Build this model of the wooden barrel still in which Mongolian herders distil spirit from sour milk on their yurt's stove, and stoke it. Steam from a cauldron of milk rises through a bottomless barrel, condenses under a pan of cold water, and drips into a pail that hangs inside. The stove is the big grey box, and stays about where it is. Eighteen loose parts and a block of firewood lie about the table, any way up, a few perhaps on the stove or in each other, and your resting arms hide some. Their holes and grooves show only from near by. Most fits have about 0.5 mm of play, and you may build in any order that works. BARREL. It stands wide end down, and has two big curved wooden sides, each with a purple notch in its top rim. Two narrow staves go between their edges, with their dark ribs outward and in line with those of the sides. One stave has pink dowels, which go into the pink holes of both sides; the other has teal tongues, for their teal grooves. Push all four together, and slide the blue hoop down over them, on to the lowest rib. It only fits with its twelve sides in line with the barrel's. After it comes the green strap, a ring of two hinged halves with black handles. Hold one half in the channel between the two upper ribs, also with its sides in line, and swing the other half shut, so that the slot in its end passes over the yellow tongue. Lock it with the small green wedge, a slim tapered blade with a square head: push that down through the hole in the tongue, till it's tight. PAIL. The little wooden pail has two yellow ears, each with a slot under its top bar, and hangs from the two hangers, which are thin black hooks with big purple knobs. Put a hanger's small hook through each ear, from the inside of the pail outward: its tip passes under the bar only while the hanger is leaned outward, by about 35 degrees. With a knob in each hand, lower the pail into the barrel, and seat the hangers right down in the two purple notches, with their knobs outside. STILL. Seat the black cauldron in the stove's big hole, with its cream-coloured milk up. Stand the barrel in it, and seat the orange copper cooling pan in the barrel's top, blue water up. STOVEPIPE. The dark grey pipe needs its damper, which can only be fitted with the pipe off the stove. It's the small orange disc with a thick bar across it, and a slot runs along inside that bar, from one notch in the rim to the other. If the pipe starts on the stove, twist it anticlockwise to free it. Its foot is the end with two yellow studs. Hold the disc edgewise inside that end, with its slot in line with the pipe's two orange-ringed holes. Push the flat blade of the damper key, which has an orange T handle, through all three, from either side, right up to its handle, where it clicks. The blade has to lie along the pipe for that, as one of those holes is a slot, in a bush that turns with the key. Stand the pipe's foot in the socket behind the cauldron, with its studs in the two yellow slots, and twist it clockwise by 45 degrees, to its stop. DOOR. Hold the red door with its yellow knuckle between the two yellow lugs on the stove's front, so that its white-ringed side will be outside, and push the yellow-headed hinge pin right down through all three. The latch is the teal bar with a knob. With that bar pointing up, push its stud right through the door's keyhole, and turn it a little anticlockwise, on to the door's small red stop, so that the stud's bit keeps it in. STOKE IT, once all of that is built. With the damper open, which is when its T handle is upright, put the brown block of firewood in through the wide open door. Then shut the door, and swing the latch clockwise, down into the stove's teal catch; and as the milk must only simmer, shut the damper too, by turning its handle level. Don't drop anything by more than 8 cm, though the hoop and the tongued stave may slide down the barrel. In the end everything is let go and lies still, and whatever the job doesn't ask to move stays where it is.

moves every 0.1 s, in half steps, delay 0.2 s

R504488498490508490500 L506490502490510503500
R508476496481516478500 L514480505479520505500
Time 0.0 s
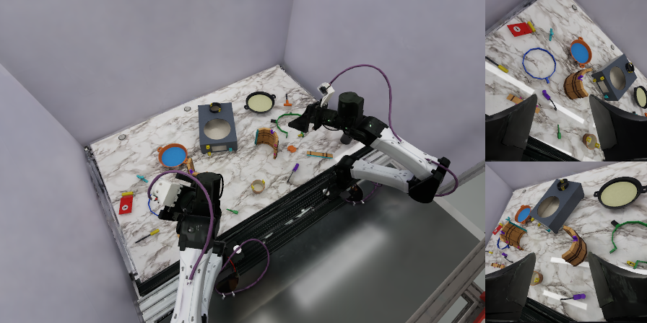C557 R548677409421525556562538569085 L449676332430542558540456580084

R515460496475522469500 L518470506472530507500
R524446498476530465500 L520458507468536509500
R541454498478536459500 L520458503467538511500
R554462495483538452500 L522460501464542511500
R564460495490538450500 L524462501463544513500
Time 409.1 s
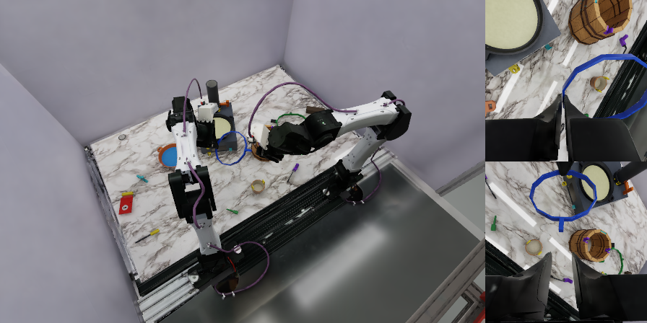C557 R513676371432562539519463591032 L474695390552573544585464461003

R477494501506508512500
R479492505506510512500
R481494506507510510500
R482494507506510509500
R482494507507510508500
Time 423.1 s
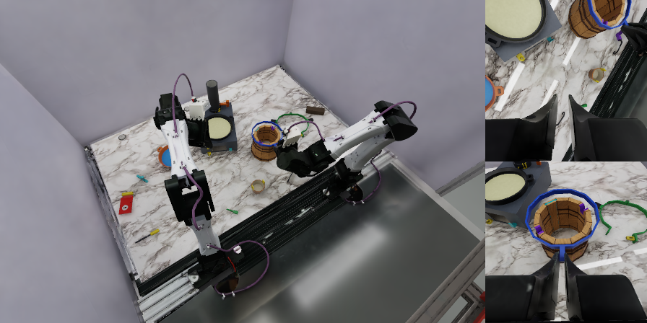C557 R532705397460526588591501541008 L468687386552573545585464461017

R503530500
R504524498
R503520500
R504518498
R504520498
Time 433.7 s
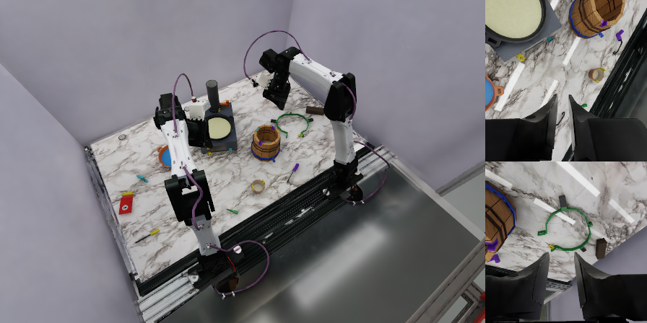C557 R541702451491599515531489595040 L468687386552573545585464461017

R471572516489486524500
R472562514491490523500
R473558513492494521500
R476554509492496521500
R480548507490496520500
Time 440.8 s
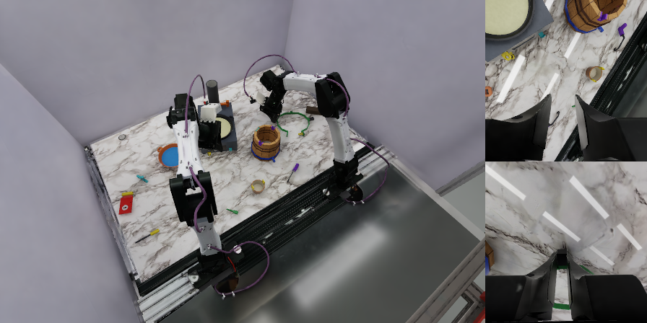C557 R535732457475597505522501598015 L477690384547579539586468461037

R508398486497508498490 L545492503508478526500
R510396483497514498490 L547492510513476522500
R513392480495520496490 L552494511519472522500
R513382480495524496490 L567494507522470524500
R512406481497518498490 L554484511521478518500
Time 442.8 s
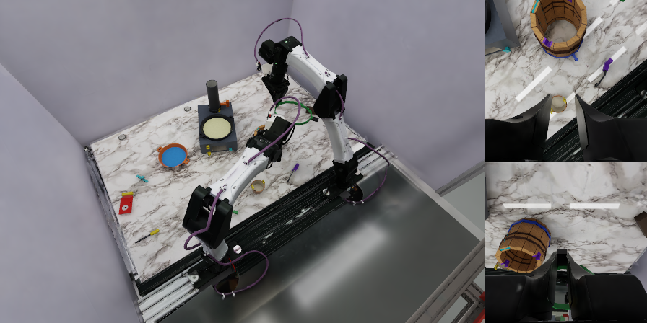C557 R535696450489599510583503556015 L522693380509573568599500486037

R518468469508562496490
R521466468511562498490
R519464472514562501490 L500504497
R515466479518562503490 L500504497
R512472484519562502490 L500504497
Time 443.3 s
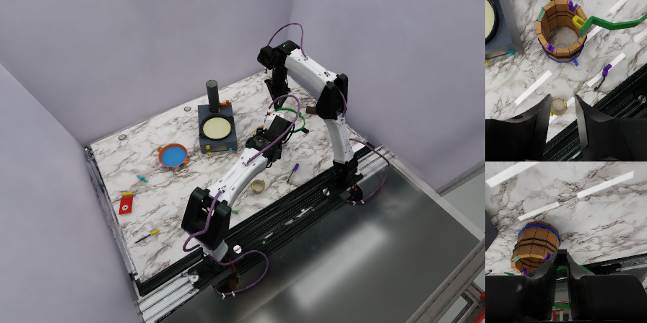C557 R536698444500600509597498524015 L521691381508570571599500488037

R511478486519562502490
R511480486519562502490
R511482486520562503490
R512482487520562503490
R512486487522562504490
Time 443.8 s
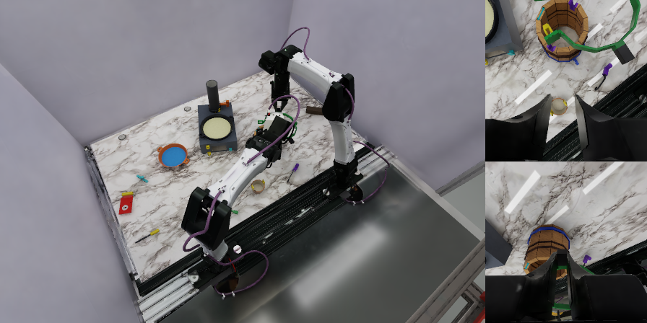C557 R538699440506599512599495489015 L521691381508571570599500488037

R511490488523560502490
R510488493520546503490
R508486499519536504490
R510486503518530503490
R513488500516526502490
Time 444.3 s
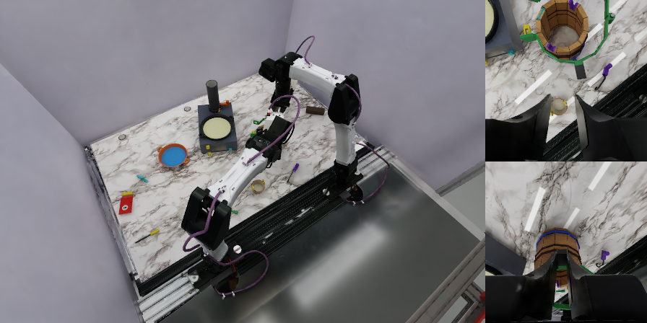C557 R538702436512598516591495458015 L521691381508571570599500488037

R511488498516524502490
R511488496515522504490
R511486498515520504490
R512480501515514504490
R510474503513508502490
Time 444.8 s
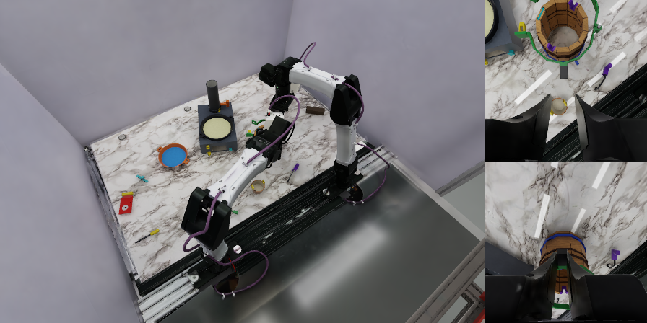C557 R539706435515597517584496446015 L521691381508571570599500488037

R510472503512504501490
R510472503509502502490
R513472502509502502490
R513472502509502502490
R512474501509502502490
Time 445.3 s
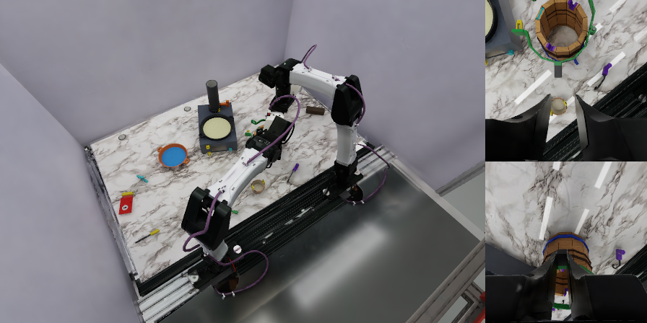C557 R538706435515597519581498442015 L521691381509571570599500488037

R509482502
R507496500
R506508499
R504510498
R501508498
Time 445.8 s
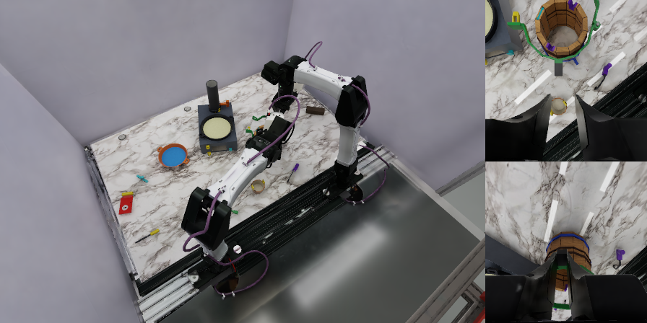C557 R539702436514596524581503441015 L521691381509571570599500488037

R500506500
R499506502
R499504502
R499504502
R499504502
R499504502
R499504502
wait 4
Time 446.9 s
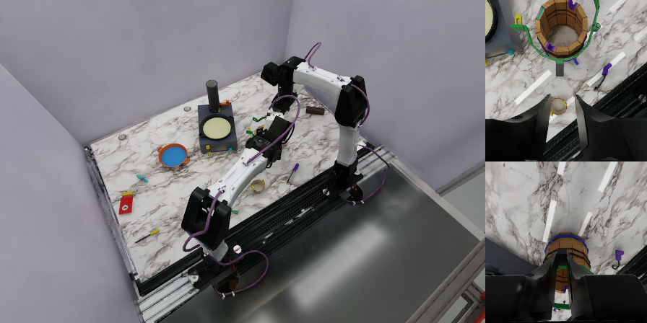C557 R540703436515596523581502441015 L521691381509571570599500488037

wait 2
L495502504
L492502507502502501500
L490504507
L490504510503504500500
L499512522504504498500
L508518536505504496500
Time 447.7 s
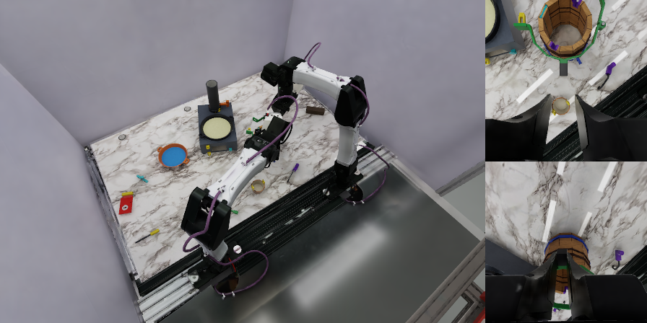C557 R540703436515596523581501441015 L519693381507572569599501488037

L514526545505504496500
L519532549505504496500
L518538543
L517536538
L518528533
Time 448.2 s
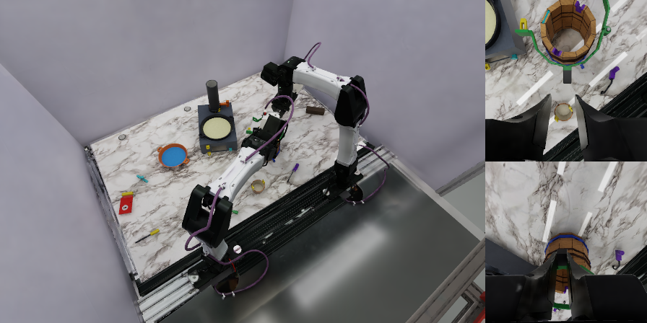C557 R540703436515596523581502441015 L518695385509571570599501487037

L516524532
L515526531
L513524527
L513524527
L513524527
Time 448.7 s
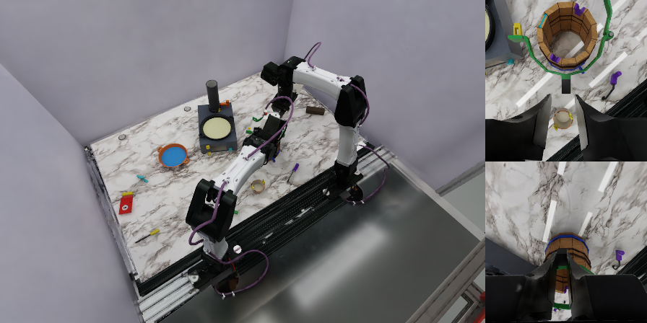C557 R540703436515596523581502441015 L519699389509570570599501486037

L514524525
L512520521
L511516518
L511512516
L511512516
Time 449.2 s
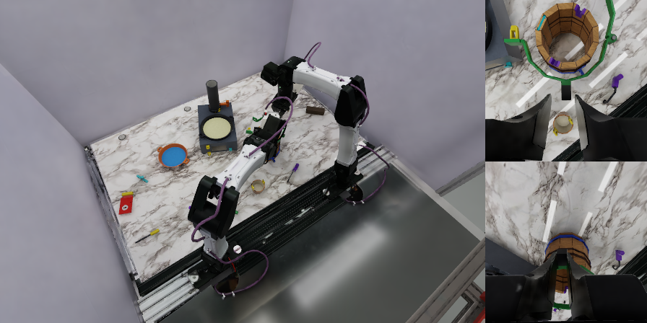C557 R540703436515596523581502441015 L519701390509570570599501486037

L511512516
L509512512
L506504509
L505496506
L502494504
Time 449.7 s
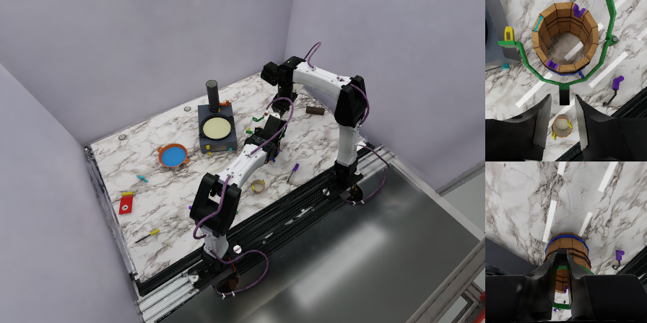C557 R540703436515596523581502441015 L520703392510571570599501486037

L500494503
L502496501
L500496500
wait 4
L502496501
hold
hold
hold
L500496500500500500469
L500498500500500500469
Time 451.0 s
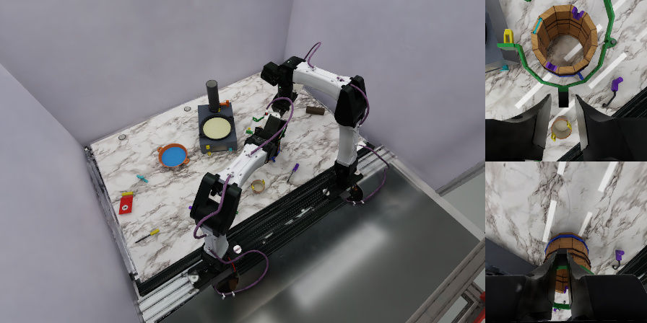C557 R540703436515596523581502441015 L521703392510570571599500486037

L500498500500500500479
L500500500500500500493
L500500500500500500493
L500500500500500500493
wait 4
R517506498500510500490 L514504488498486499490
R532512497498520499490 L528510479498474499490
R548516493498530499490 L539514471497460498490
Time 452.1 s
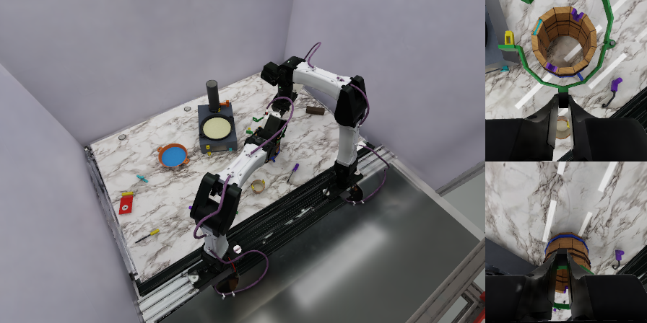C557 R540703436515596523581502441015 L521702392510570571599500486015

R559520491498538499490 L547516467500452497490
R545524493502534501490 L533524475501460498490
R526532495503526502490 L516534482503470500490
R506540499505516504490 L499542492503482500490
R496544502505508504490 L490546500503490500490
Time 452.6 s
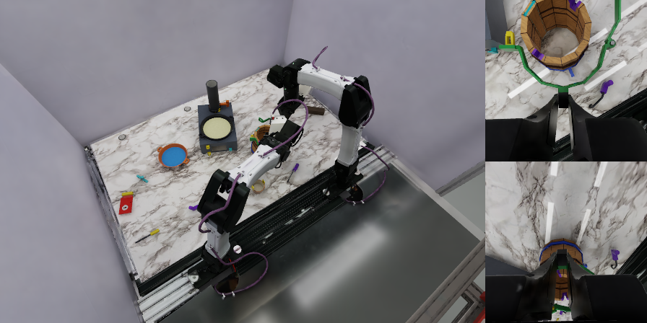C557 R547706435519596518573498432015 L528704388499571570600499502015

R489544504506504505490 L488548503504494501490
R488544506506500505490 L487550508504498501490
R487538508505496504490 L487544508504502501490
R483530510505494504490 L486536509504504501490
R480526507503492502490 L484532508503506500490
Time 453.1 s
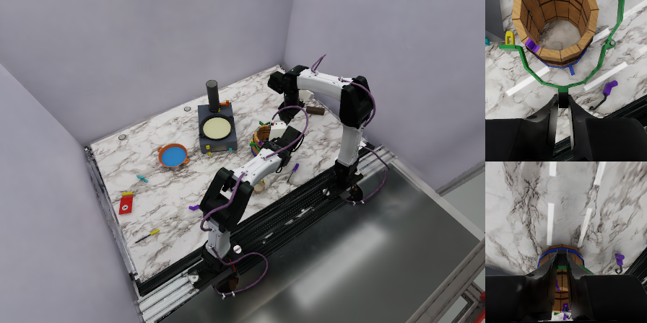C557 R548713434520597517570498429015 L528711387496572570600499506015

R482530501502488501490 L486532505500508500490
R480528500500484500490 L488530503498512499490
R477526498500482500490 L488524503498514499490
R481522496500484500490 L487522500498512499490
R478520496500484500490 L487520500498512499490
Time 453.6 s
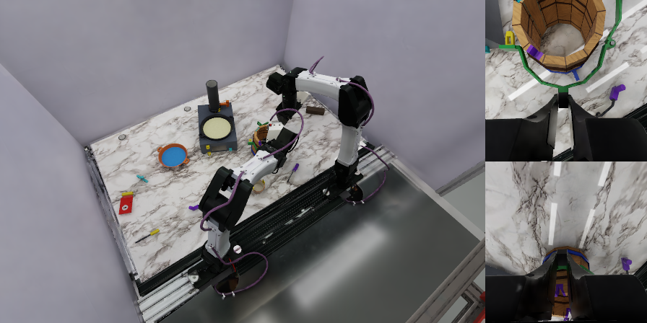C557 R546715436518596519572501431015 L526714390499570571600500502015

R476518495500482500490 L486516502501514498490
R479516495500484500490 L488514499500512497490
R482514494500486500490 L491512496500508497490
R486510495500490500490 L495506494
R489508494500492500490 L496506492
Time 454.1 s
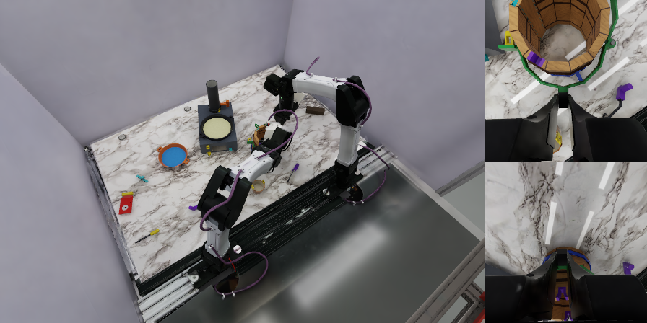C557 R543717437516596521577501436015 L524716391503571571600501495015

R491508496500494500490 L496506492
R491508496500494500490 L496506492
R492508494 L496504492
R495506496 L498500493
R500504497 L498498496
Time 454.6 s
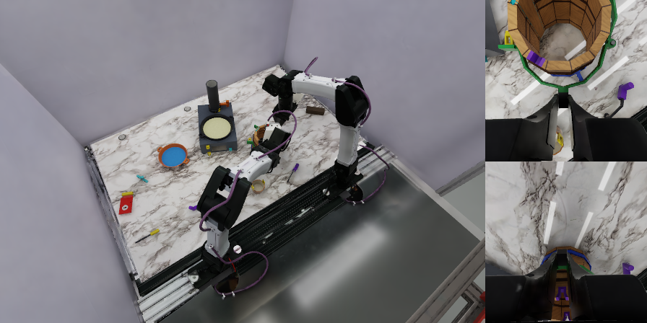C557 R542717436516596522579501439015 L523717391505571571600500493015

R501504498
R503504500
R503504500
hold
hold
hold
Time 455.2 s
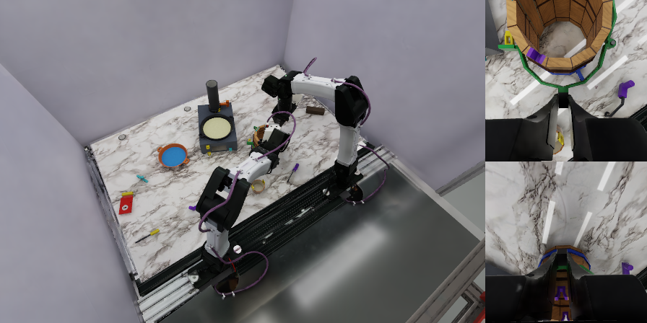C557 R542718435516596521580500440015 L523717391506571570600499493015

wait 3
R495498504501496498490 L496496505502504501490
R489498502501490498490 L493496510500510500490
R488498503501490498490 L492496511500512500490
R482498504500484497490 L490496513502514501490
R479498505500480497490 L491498516502514501490
R480498503501480496490 L495498514502514501490
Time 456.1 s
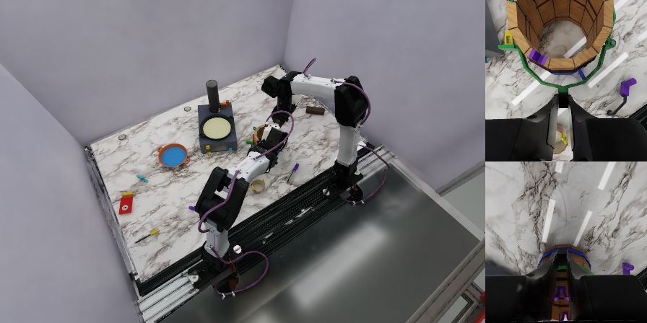C557 R541718435515597521580501440015 L522717391508572569599500489015

R486496502501484496490 L497498510502510501490
R490498503501488496490 L500498507502506501490
R493498502501490496490 L501498506
R494498501501492496490 L502498504
R496498502501492496490 L502498504
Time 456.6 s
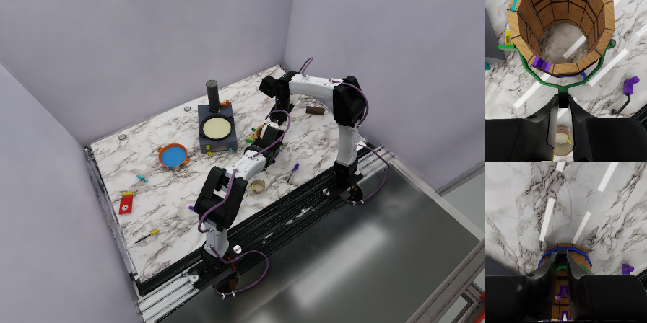C557 R539718435513597522583501445015 L521717392511572569599500484015

R496498502501492496490 L502498504
R496498502501494496490 L502498504
hold
hold
R506498502
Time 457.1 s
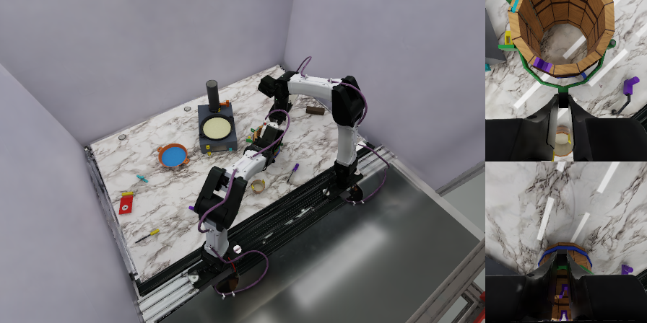C557 R537718435513597522586501449015 L521717393512572569599500484015

R506498502
R506498502
R506498502
R506498502
R506498502
R506498502
R503498502
R503500502
R502500501 L499500504500502500490
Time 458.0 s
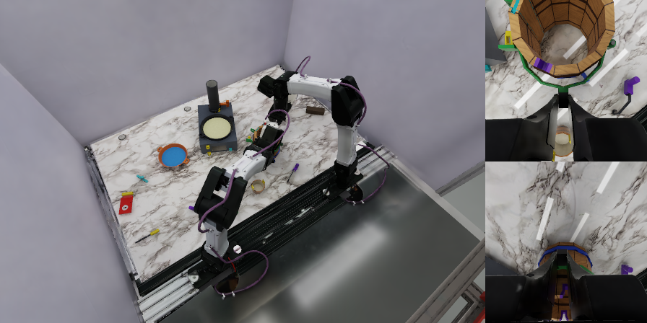C557 R537718436513597522586500449015 L521717393512572569599500483015

R499500502500496500490 L498500506500504500490
R496500502 L498500506500506500490
R492500501500492500490 L498500506500508500490
R492500501500492500490 L497500508500508500490
R489500502500490500490 L498500506500508500490
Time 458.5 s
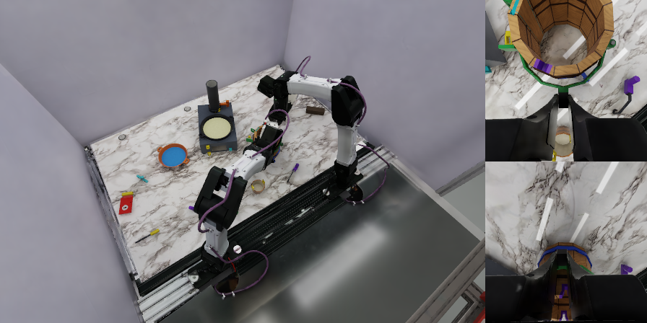C557 R538718435513597522586500448015 L520717393513572569598500482015

R488502499499488502490 L498502506500508500490
R487502500499486502490 L498502506500508500490
R487502500499486502490 L498502506500508500490
R484502501499486502490 L497502508502508501490
R484502501499486502490 L497502508500508500490
